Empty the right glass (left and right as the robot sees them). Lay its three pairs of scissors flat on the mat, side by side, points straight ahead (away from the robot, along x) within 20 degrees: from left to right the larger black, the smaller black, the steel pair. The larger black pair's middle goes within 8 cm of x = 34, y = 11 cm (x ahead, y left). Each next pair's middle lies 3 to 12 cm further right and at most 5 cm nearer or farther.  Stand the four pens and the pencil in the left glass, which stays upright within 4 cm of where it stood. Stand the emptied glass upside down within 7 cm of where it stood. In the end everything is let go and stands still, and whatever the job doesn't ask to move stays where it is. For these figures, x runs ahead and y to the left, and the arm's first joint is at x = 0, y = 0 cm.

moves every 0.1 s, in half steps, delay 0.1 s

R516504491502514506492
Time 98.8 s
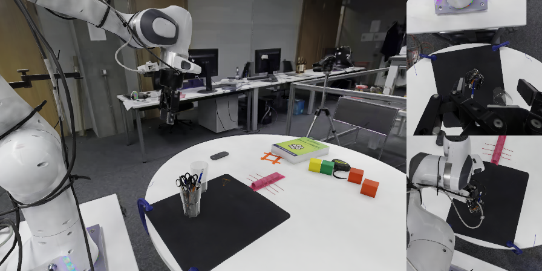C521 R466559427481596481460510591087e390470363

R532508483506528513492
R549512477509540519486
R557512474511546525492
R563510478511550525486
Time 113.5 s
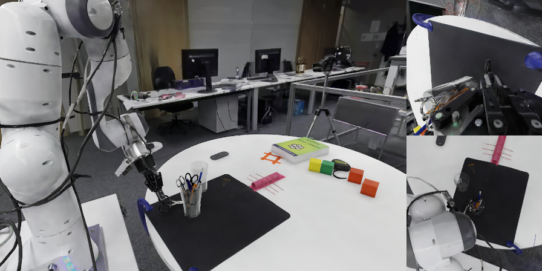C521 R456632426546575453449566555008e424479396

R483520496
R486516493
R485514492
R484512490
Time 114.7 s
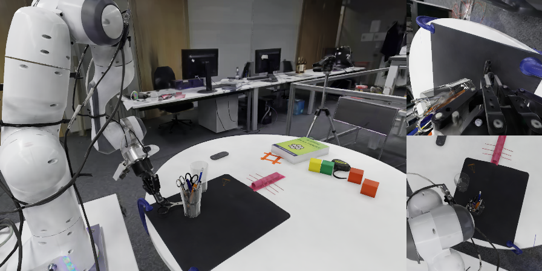C521 R454634425547573451449568553009e426481400

hold
hold
hold
hold
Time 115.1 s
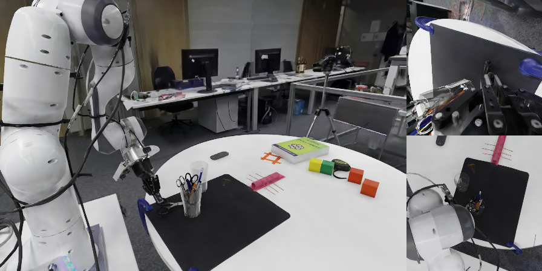C521 R454635425546574451449567554009e426481400

hold
hold
R500496503501500502514
R498494504501500502510
R497492505500500500519
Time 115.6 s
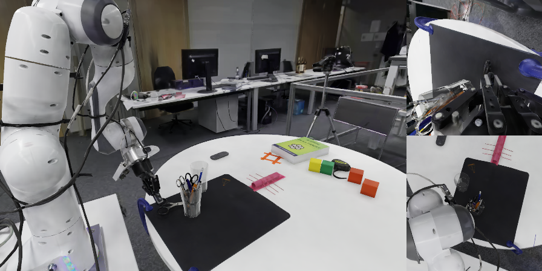C521 R453635425545575451449567554013e426481400

R502484506499500498511
R502474509497500497514
R500468513499500496507
R496448522498498494508
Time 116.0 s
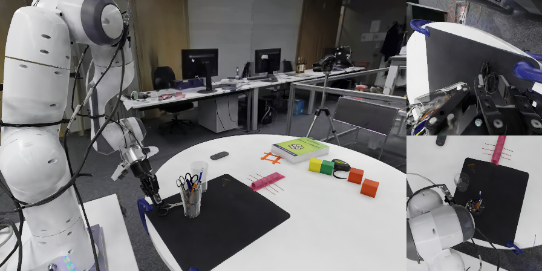C521 R451636425543576451448565556034e425481399

R492428531498496494500
R491396532496496493500
R494368529495496491500
R516340518494496490500
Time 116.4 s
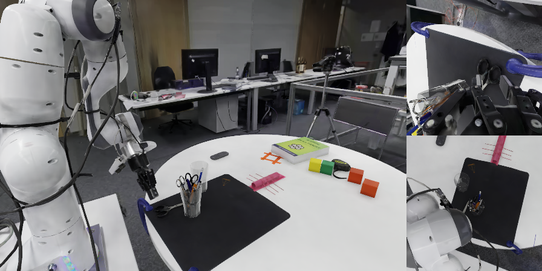C521 R447629430541578452447563557036e418477395

R535324507494494490500
R537358497494494490500
R548378488498502494500
R554398480498508501500
